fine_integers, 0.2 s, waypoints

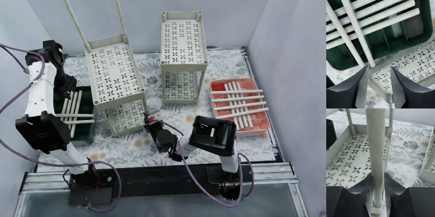R 260 51 128, 92 39 6, 39 -92 0, 15. L 325 376 222, 15 32 -94, 93 -36 2, 34. Camera -173 -25 929, 49 0 -87, -4 -100 -2
26049,5062,12769,-19341,-3882,-20548,1472,32450,37583,22170,-24035,-16640,-4561,3435

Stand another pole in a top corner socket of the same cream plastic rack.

26241,4983,12672,-19395,-3843,-20579,0,29338,37211,17526,-23092,-20508,-1077,3432
